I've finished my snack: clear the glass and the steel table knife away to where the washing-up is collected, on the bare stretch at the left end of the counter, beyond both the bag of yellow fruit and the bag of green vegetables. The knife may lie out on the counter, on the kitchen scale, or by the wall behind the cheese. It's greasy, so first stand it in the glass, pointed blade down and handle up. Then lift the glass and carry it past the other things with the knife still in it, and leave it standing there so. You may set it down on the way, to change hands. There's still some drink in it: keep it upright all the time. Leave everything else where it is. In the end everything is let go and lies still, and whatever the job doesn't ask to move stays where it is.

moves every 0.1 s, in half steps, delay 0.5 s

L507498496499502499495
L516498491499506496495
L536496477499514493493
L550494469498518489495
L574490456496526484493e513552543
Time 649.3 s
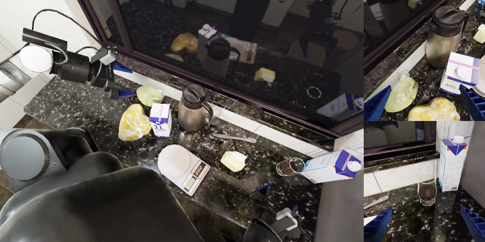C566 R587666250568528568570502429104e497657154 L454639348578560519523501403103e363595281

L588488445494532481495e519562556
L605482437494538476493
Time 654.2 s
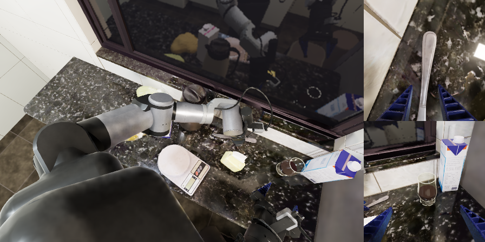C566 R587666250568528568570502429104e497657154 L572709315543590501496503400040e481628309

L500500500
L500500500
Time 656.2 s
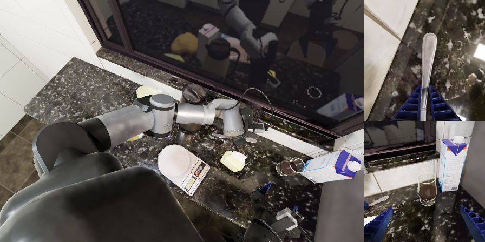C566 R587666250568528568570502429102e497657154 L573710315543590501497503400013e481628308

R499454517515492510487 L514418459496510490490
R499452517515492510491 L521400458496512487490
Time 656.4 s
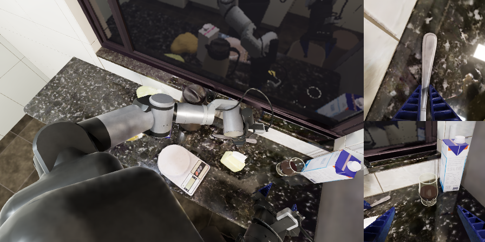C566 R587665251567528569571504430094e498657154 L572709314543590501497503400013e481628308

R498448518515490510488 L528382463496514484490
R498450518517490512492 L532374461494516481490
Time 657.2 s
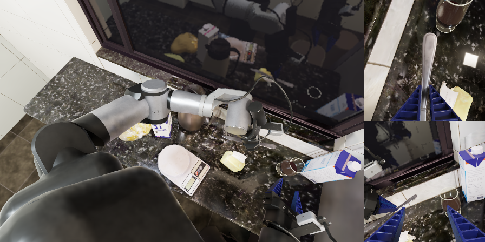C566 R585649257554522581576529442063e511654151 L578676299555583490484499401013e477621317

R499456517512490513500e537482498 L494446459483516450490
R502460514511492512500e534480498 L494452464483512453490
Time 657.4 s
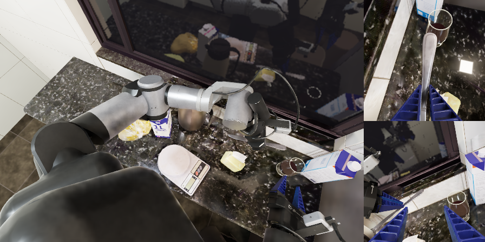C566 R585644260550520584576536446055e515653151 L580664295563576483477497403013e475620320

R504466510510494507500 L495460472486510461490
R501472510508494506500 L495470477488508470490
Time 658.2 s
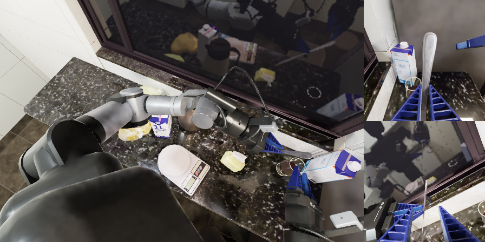C566 R584628266537513592574557463041e528647151 L582640281588521458457500410013e456637321

hold
hold
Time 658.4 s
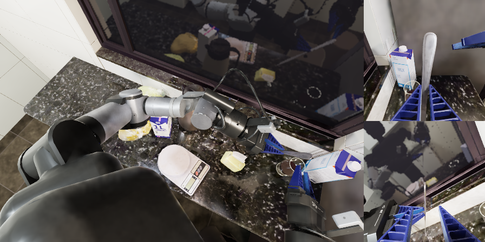C566 R584627266536512592573557463041e529647152 L581639280588518456456500410013e455638320

hold
R501500507500500500495
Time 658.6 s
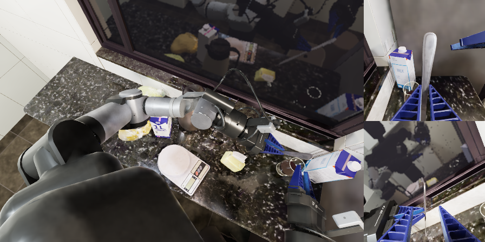C566 R584627266536512592573557464041e529647152 L581639280588517456455500410013e455639320

R504500516500500500495
R509504533500500500489
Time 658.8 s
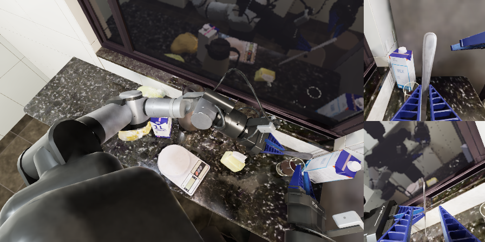C566 R584627266536512592573558464041e529647152 L581639280588517456456500410013e455639320

R514506544500500500491
R514506547500500500492
R516506546
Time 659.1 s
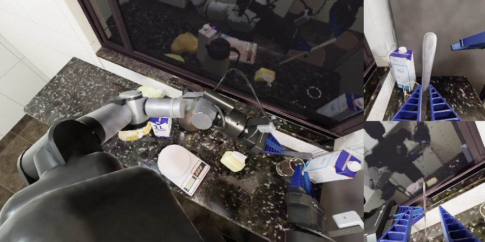C566 R584627266537512592573558464040e529647152 L581639280588517456456500410013e455639320

R509506533
R505504520
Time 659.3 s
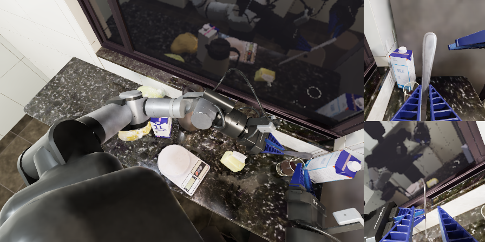C566 R585627269537512592573558463034e530648154 L581639280588517456456500410013e455639319

R503504509500500500475
R501502504500500500475
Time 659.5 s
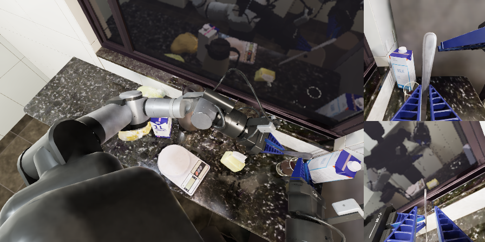C566 R587628273537512592573558463027e532648159 L581639280588517456456500410013e455639319

R501500501500500500489
hold
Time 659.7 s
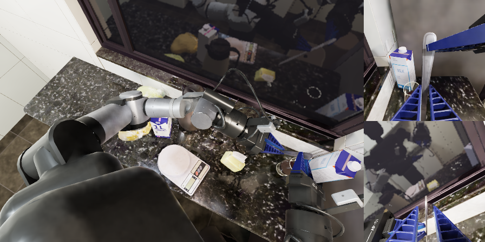C566 R588628277537512592573558463025e534649162 L581639280588517456456500410013e455639319

hold
hold
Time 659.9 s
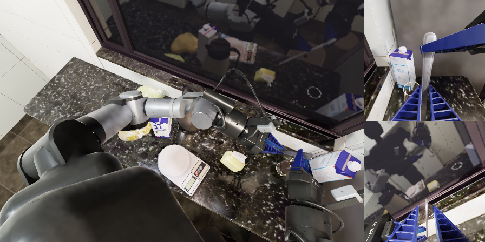C566 R589628279537512592573558463018e534649164 L581639280588517456456500410013e455639319

hold
hold
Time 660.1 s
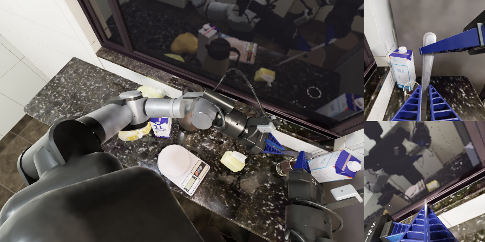C566 R589629279537512592573558463003e535649164 L581639280588517456456500410013e455639319

hold
hold
L500500500500500500529
L500500500500500500529
L500500500500500500522
L500500500500500500505
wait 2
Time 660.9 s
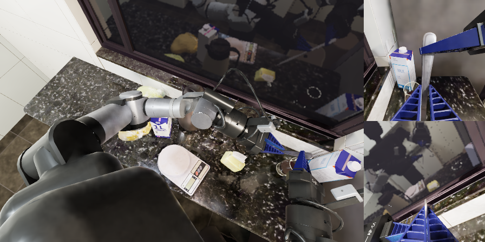C566 R589629279537512592573558463003e535649164 L581639280588517456456500410016e455639319

hold
L494498503500500500521
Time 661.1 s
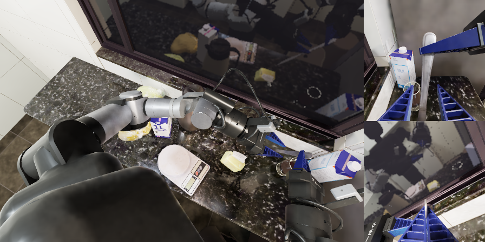C566 R589629279537512592573558463003e535649164 L581639280588517456456500410039e455639319

L487498507500500500521
R509500497497502497497 L464502509500496500528
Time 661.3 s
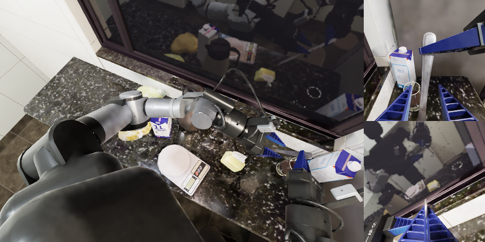C566 R589629279537512592573558463003e535649164 L581639280588517456456500410041e455639319

R520498495494506497497 L449506510501494501518
R544494489487516493497 L421518503503492503525
R564490484483522488497 L402526501503488506517
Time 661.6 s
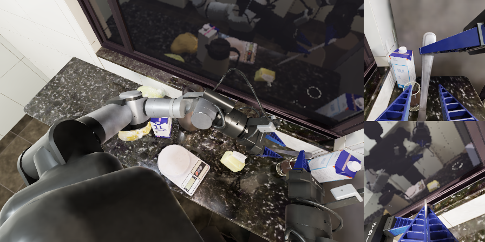C566 R589629279537512592573558463003e535649164 L581639280588517456456500410046e455639320

R584488481479528487497 L387538491503486509517
R604494476476536487497 L384542488504484507510
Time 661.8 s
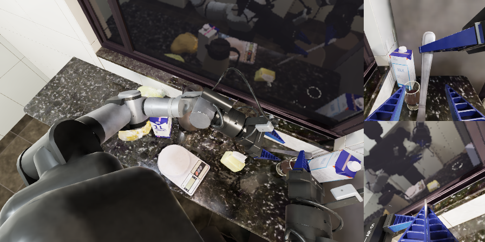C566 R589629279537512592573558463003e535649164 L579639281589517457456500410065e453640320

R600498478478532488497 L399540486503486506505
R591508480479528489497 L417532488501488507500e414528441
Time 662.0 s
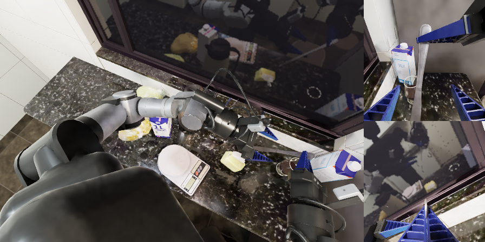C566 R592629278541514590573555459003e536648165 L573640282590518460459500409081e447642321

R574514482485522492497 L445520491501492504500e443518454
R553516489490514498497 L466510496501494501500
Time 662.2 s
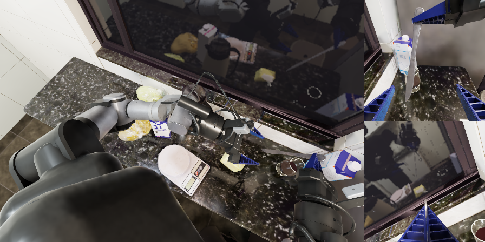C566 R600628276550518585571548448003e539647168 L562644282591522464464500407095e436645319

R531516492494508500497 L484504501
R517512495 L494500500
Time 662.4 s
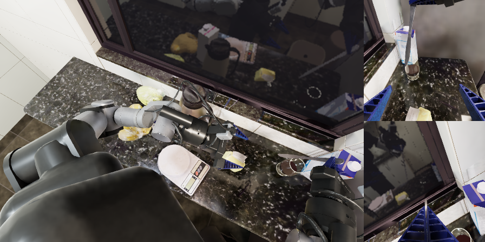C566 R611627273561522576565539435003e542645173 L551649281592524470469500405102e425649314

R506508500
R500506500
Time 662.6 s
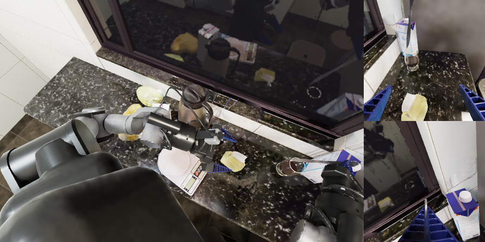C566 R620628271569524568560532427003e545643176 L543652280593527474473500404102e417651309

R500502500
hold
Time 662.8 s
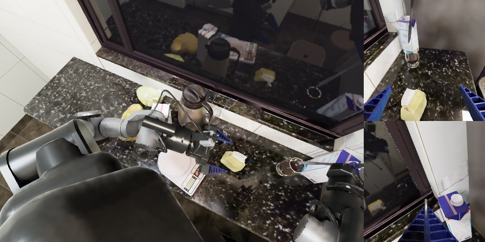C566 R625629270572526564557529423003e546642178 L541653280593528476474500403102e414652307

hold
hold
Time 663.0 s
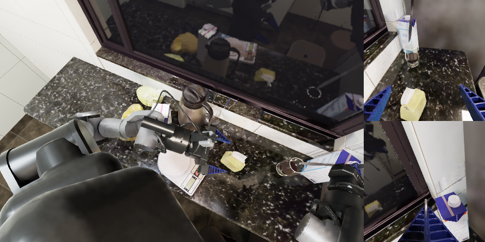C566 R626630270573526563557529423003e546642178 L540653280593528476475500403102e413652306

R500510500
R500520500
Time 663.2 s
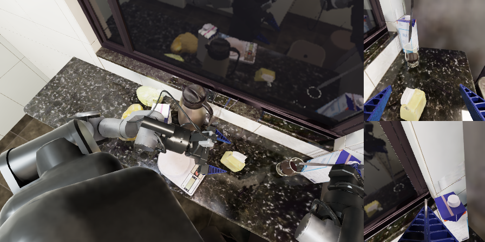C566 R627630270573526563557529423003e546642178 L540653280593528476475500403102e413652306

R500546500500500503497
R500562500
R499576499
R499580499
R499578499
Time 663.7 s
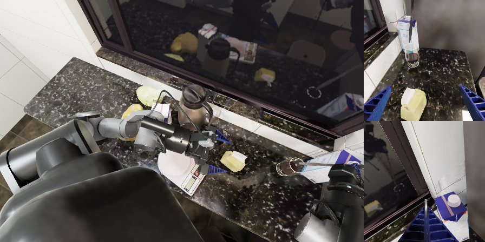C566 R627631270573526563557529423003e546642178 L540653280593527476475500403102e413652306

R499574499
R499558499
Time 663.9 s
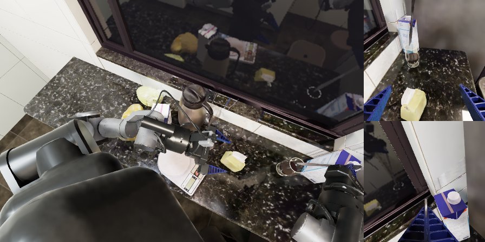C566 R627636270573526564557529423003e544644177 L540653280593528476475500403102e413652306

R499546499
R501526499
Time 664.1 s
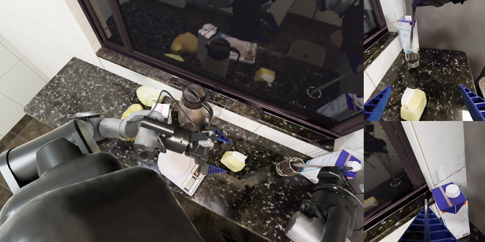C566 R627643270573526564557529423003e541647176 L540653280593528476475500403102e413652306

R500516500
R500506500
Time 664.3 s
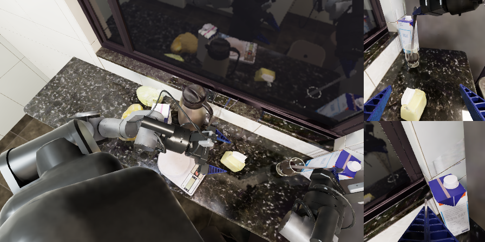C566 R627650270573526564557529423003e538649176 L540653280593528476475500403102e413652306

hold
hold
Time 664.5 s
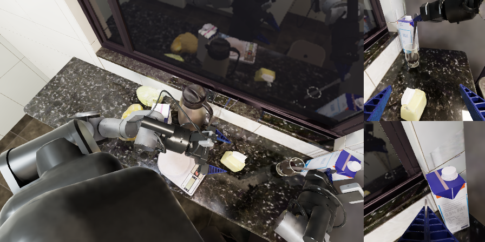C566 R626656270573527563557530423003e536651175 L540653280593528476475500403102e413652306

hold
R499502499500500500540
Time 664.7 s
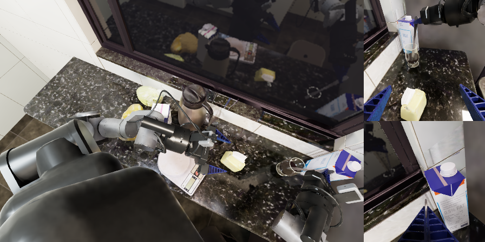C566 R627658270573527563556530423003e535651175 L540653280593528476475500403102e413652306

R499502499500500500540
R500500500500498500540
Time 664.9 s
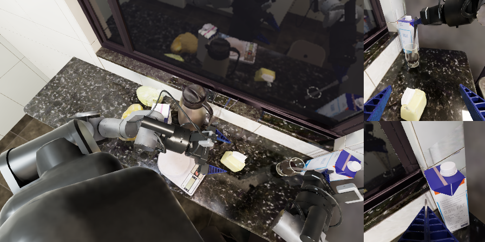C566 R627658270573527563556530423003e535651176 L540653280593528476475500403102e413652306

R501498501500498500532
R501500499500500500519
R500500500500500500507
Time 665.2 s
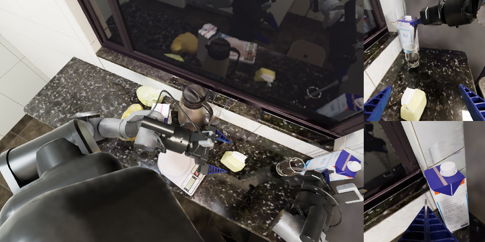C566 R627659270573527563556530423008e535651175 L540653280593528476475500403102e413652306

hold
hold
